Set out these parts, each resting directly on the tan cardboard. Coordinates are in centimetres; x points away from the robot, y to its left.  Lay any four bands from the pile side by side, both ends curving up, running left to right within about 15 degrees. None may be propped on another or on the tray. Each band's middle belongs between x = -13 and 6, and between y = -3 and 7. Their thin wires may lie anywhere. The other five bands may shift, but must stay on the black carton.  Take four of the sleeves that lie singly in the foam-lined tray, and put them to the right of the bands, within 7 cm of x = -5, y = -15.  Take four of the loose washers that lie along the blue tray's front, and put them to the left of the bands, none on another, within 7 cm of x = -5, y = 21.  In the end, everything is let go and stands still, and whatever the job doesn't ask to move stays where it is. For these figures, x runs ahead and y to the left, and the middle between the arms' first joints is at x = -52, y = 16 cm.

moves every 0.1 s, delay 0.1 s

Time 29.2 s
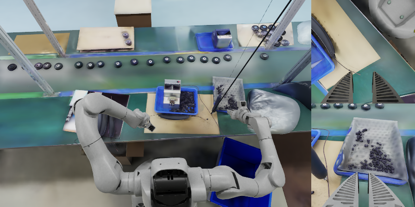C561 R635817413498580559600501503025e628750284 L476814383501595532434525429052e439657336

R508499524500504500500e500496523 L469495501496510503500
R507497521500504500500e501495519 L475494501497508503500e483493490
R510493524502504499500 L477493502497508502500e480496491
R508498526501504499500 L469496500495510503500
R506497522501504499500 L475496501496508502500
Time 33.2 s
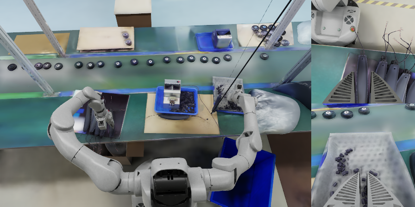C561 R644827450510580559599500483017e611749323 L413817371501599488401499486042e408675328

R500503500 L504517484488501499494
R500504500 L503518483488500499500
R501503500 L502514487492500499500
R501502500 L502512492496500499500
R500502501 L501511495
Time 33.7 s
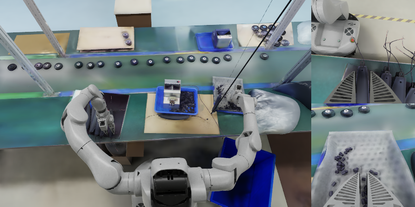C561 R644828450510580559599500483017e611749323 L415823365504597474401500486036e416684337

R500503501 L501510496
R500502500 L501507499
R500502500 L501506500e506499503
R500503500 L501506500e507498503
R500503500 L501503503
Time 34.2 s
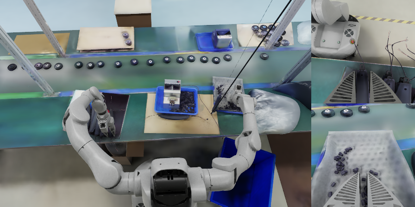C561 R644829450510580559599500484017e610749323 L415827363504596473401500486036e417686339

R500502500 L502503502
R500502500 L500504500
R500503500 L500504500
R500503500 L500504499
R499502499 L500503500
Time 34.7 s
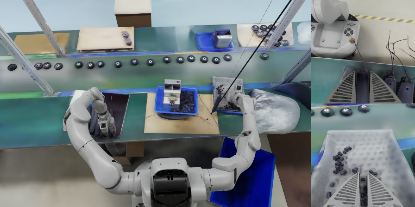C561 R644830451510580559599500483017e610749323 L415828363504596474401500487036e418686339

L500502500
R499501499500501500488 L500501501500500500487
R500502499500501500488 L501501501501500500487
R499502499 L500501501501500501493
L500500501500500501494e503498501
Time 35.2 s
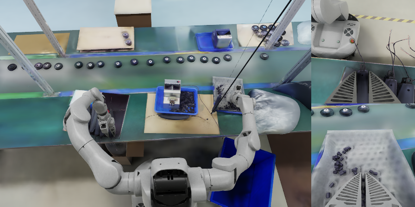C561 R644830451511580559599500483007e610750323 L415829363503596474401500487029e418687339

L501500501500500500494
L502500500500500499504
hold
hold
hold
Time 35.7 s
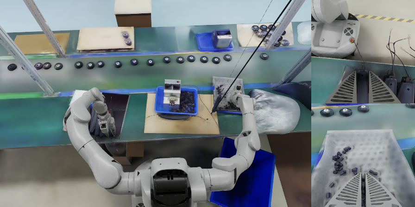C561 R644830451510580559599500483007e610750322 L415828364503597474401500487029e418685339

hold
R500497499 L500495499
R500494499 L500491500
R502485492 L500474501
R504477486 L501459501
R505476475499498499500 L511461505502495501500
R503479468498496499500 L521470509503491501500
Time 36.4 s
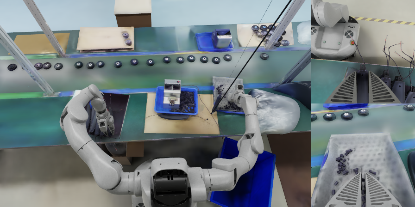C561 R643823448509579560599502483007e614749318 L416818362504596473401500485029e417680337

R500488464498495498500 L530484514503488501500
R497496463498495498500 L534493515503486502500e500490496
R496502466498495498500 L528499511503488502500e493495494
R495503466498495499500 L529501508502486501500
R493501464498494499500 L533501510502485501500
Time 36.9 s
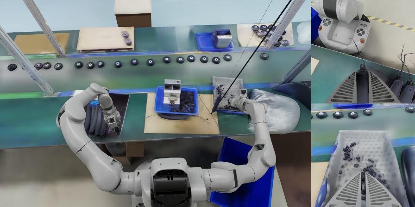C561 R641817431504580560600501491007e625748302 L432813367508597477407499462029e418672335

R493502468498495499500 L529500510502487501500e497497497
R492503468498495499500 L528500509502487501500e493499496
R491501467499494499500 L532502508502484500500
R491504468499494499500 L529502507501486501500
R488508467498494499500 L530501509501487501500
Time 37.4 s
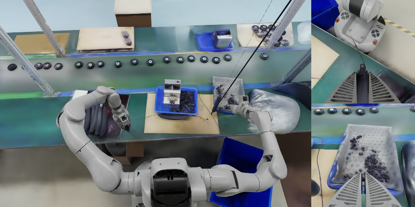C561 R638815416499580559600501500007e631745287 L448813371511598482419499441029e419671334

R486506467498494499500 L533501510501485501500e505499503
R487506471498494499500e499503475 L529502508501487501500e503500502
R486508472498494499500e498504477 L528505505500486500500
R482506473499493500500 L532505506500485500500
R484507476499493500500 L529504507501487500500
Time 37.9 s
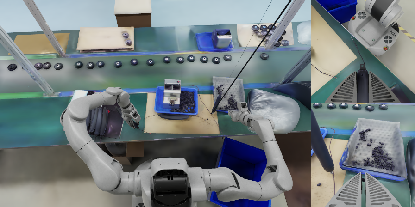C561 R632815405494581559600501509007e632745276 L463814376515598486434500425029e422670336

R480508482499493500500 L529505507501487500500
R475506488500492499500 L532506508500485500500
R476504492501492499500 L529506507500487500500
R475504494501492499500 L528507506500487500500
R472505495501492499500 L532507506499485500500e510511508
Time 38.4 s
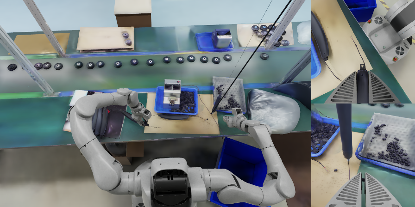C561 R620818396486581557597501523007e632744268 L481816381520598492455501411029e429672340

R473505496501492500500 L528507506499487500500e509512508
R472508496501493500500 L526510505499486500500
R472509498502493499500 L528509507499486500500
R474508499502494499500 L526508507499487500500
R486504500501497499500 L514507504500492500500
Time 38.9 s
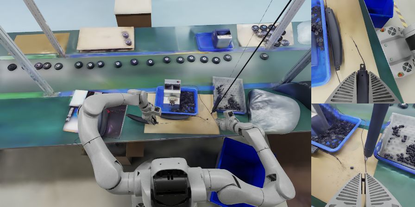C561 R606822394479580556594501534007e632745266 L496818384523597495475500403029e434675343

R490504502 L511506504500494500500
R489505502501499499500 L513504504499493500500
R487504503 L513504504499493500500e503510504
R490503504501498500500 L509504503500494500500e501509503
R491501504 L505506502500495500500
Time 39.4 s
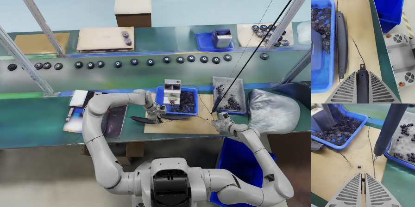C561 R600826392478581555593501536007e631746266 L504820387524597497487500401029e438679345

R493500504 L505504502500496500500
R495500504 L505502503500497500500
R495499503 L504502503500497500500
R495499503 L504501503500497500500
R494500503 L504501502499497500500
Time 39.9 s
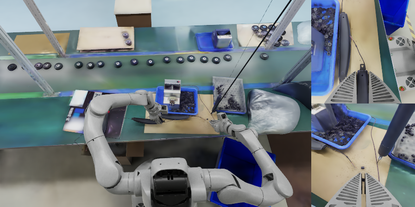C561 R598827392478581555593501537007e631747266 L507821387525597498491500400029e439681346

R495500503 L503501502
R496499504 L501502502
R498498503
R499497503
R499497503
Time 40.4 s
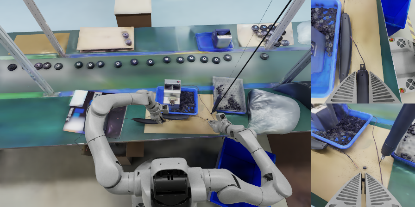C561 R596827392477580555593501537007e631747266 L508822388525597498493500400029e440682347

R500497503
R500497503
R500498503
R500498502
R501499502
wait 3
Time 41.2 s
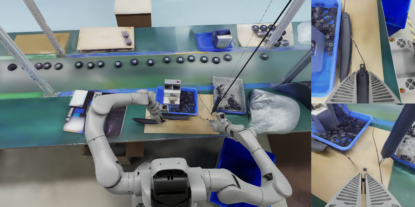C561 R596827393477580555593501537007e631747266 L508822388525597498493499400029e441682347

hold
L515500498
R500502501 L529501496
R500503501 L531502496
R500502501 L531503496
R500502501 L534502496501501500500
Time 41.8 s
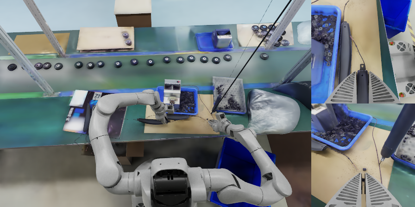C561 R596828393478580555593500537007e631747267 L520821387525597498494499400029e448684348

R500502501 L532502495
R500501502 L531503495500502501500e521513502
R500502502 L534503496e524515501
R500502501 L530505495
R500502501 L530504495500502500500
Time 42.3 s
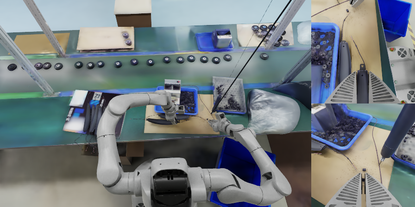C561 R596828394478580555593500537007e631748267 L535822386525597497492499400029e458688349

R500502501 L534503495
L532502496
R500501501 L533502496
R499502501 L532502496500501501500
R499502501 L530502495
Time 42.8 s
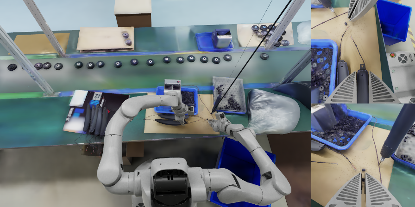C561 R596829395478580555593500537007e631748268 L553822385525597496491499400029e472692348

L519502498e514510496
R500501500 L508506501e505511499
R500502501 L500514503
R500503501 L500514505
L502511505
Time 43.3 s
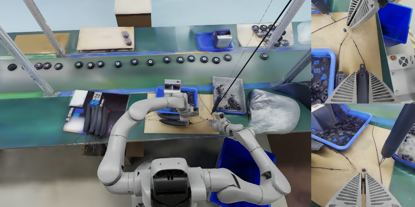C561 R596830395478580555593500537007e630748268 L557825385525597496491499400029e479697346

L501506503
R500501500 L501505503
R500502501 L501506504
L500505504e499507501
L500504503e497506501
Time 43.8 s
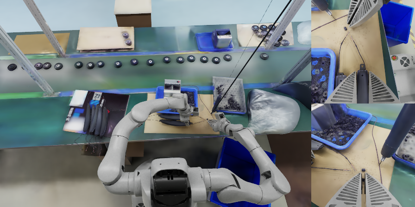C561 R596831395478580555593500537007e630748269 L558828387525597497490499401029e481700346

L499504503
R500501500 L499502505
L500501505
L501501505
L500501505
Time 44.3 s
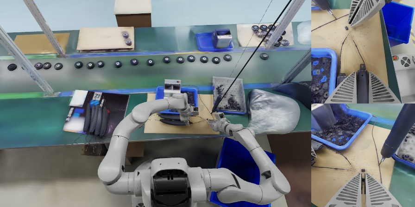C561 R596831396478580555593500537007e630748269 L558829388525597496491498400029e481701345

R500501501 L500500505
R500501500501499500505 L500500504
R500500500501500500505 L500501504
R500501499500500500514 L500501503e496504502
R500500500500500500511 L500501503e495504502
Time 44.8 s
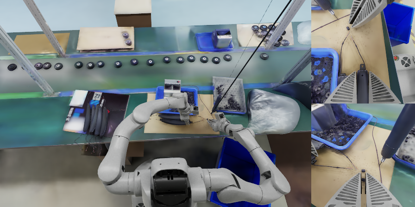C561 R596831396477580556593500537015e630748268 L559829389525597497490499401029e482702345

R500500499499500500506 L498502500
L498502501
hold
hold
hold
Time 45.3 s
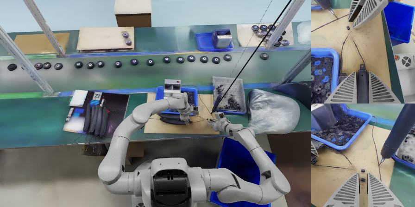C561 R596831396477580556593500538020e630748269 L558829389525597497490499401029e481703345

hold
hold
hold
R501497498 L499500500501501500514
R503493497 L499500500501501500506
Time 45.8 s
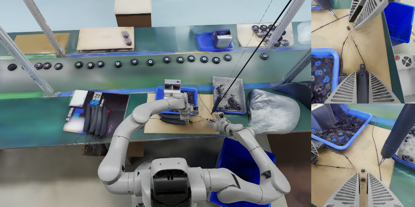C561 R597830396478580555593500537020e631748268 L558829389525597497490499401033e481703345

R504490496
R503492494
R509489494 L499495501
R516485495 L498491501
R517487495 L494479501
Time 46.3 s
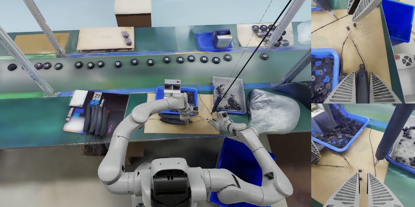C561 R601823395477580556593501537020e632745267 L558828389525597497489500401035e479701346

R517491495 L491469501
R516492496 L488465502e476480508
R519494499 L478473501501503500500e469483509
R523497501501500500500 L466483500501506502500
R522497503 L466487502502507502500
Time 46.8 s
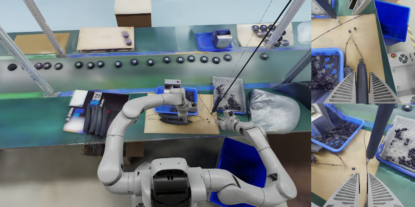C561 R608820394477580555593501538020e633743266 L551816389524597497486500401035e470694348

R520496503 L468491502502508501500
R520495503 L464495499502509501500
R521495504 L462496499502510502500
R514497503 L475496499502506501500
R513497506 L476496500502506501500e475497500
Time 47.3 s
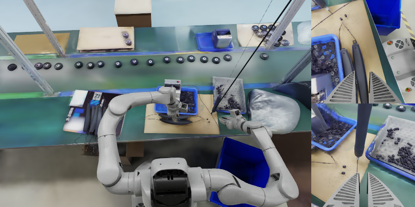C561 R617818395476580556593501537020e634741266 L534813388521598497472503404035e456687349

R514496507e499503505 L468498499502509501500e470497500
R516495509e499504506 L463499496501510501500
R510496507 L474498497500506501500
R511497506501500499505 L476496498501506501500
R513497506501500499505 L468497498502509501500
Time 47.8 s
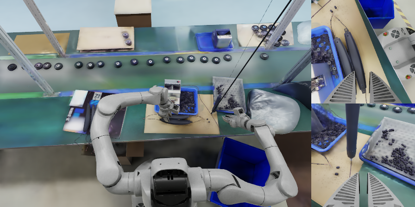C561 R623817398477580556593501537022e634741269 L519811388517598498459505409035e443684348

R515496508 L463497497502510501500
R510497507 L476497498501506501500
R508497510 L476496497500506501505
R507498513 L469497497501509501505e475498493
R507496516e498506513 L463497498501510501500e470498491
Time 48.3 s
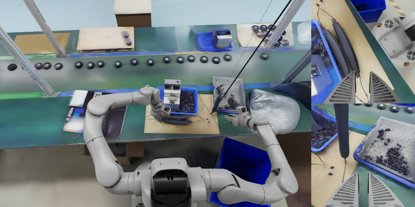C561 R628818401478580556593500537024e634741272 L503810387514599498446506416039e434680345

R503494513e497509509 L475498496500506501500
R505494513 L475498497501506501500
R506497513501499500500 L469497497501509501500
R508496515 L463496496501510502500
R506493514e497506509 L477497497501507501500
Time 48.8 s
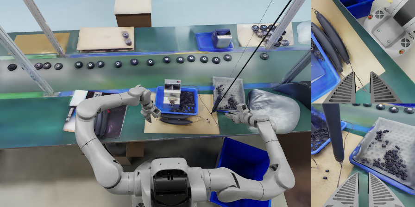C561 R630818406476580556593501538024e633742278 L487810386511599499435506424039e423679340

R502495516e496509511 L477497497500507501500
R499499518 L469497497500509501500
R501496522 L463497497501509501500
R502493517 L476497498501506501500
R502493518e495508512 L477497497500506501505
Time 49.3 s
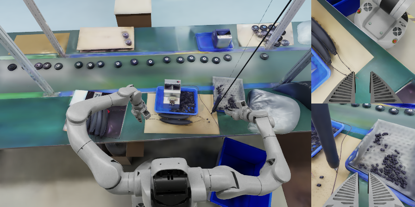C561 R629818412476579556593501538024e632744284 L474809385508600499426505432039e416677336

R501499518502500500500e493510515 L470497496500509501505
R498498522 L463497497500510501500
R500496516 L475497498500506501500e492493492
R500494518 L475498498500506501500e494493492
R499498520 L471495500501509501500
